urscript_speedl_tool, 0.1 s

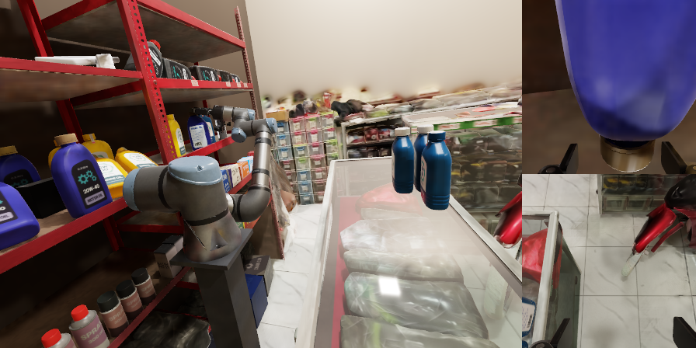R 742 -77 638, 17 88 44, 95 -2 -32, 88. L -354 -34 1275, -96 -27 8, -8 0 -100, 75. Camera 178, -4 27 96, 99 16 0

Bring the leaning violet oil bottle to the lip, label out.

speedl(in_tool([0.000, 0.000, 0.000, 0.00, 0.00, 0.00]), a=5) # right
rq_move(0) # right
speedl(in_tool([-0.001, 0.005, -0.001, -0.71, 0.02, 0.20]), a=5) # left
rq_move(37) # left
